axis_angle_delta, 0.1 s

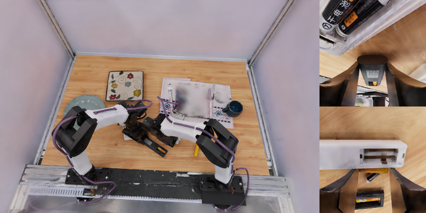R 192 -66 24, 29 -32 -90, -50 -85 14, 44. L 195 66 14, -11 -16 -98, 85 -53 -1, 39. Camera -106 -17 937, 47 1 -88, 4 -100 1

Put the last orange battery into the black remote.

right position: -0.5 0.2 1.3; rotation: 0.09 0.72 -0.69 0.4; gripper: 3.1
left position: -0.3 0.0 0.1; rotation: -0.16 0.97 -0.18 0.5; gripper: 2.4
